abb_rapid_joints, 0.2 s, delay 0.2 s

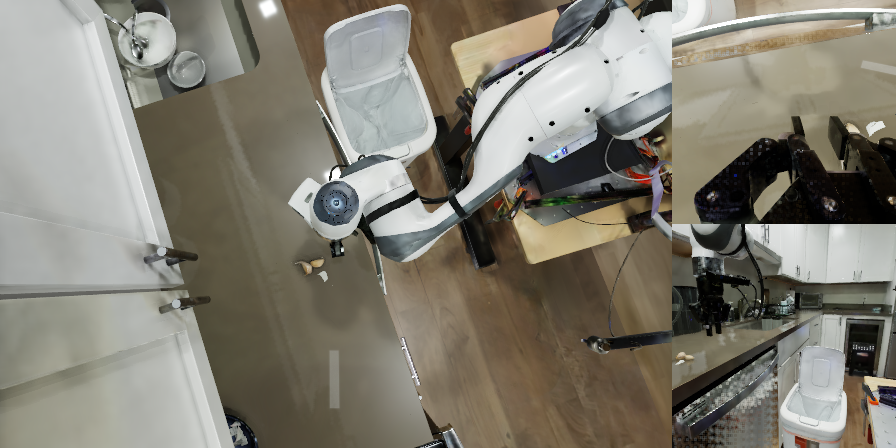R joints 14 18 -5 -101 2 120 18, 637 109 86, 1 0 -100, 15 99 0, 29. Camera 668 222 1149, -4 -11 -99, -95 30 0
MoveAbsJ [14.4,18.3,-5.2,-100.9,2.1,120.4,17.8], vmax, fine, tool0;
g_MoveTo 29.5;

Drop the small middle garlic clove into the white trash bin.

MoveAbsJ [15.4,28.1,-4.3,-87.5,2.7,116.3,19.9], vmax, fine, tool0;
g_MoveTo 29.6;
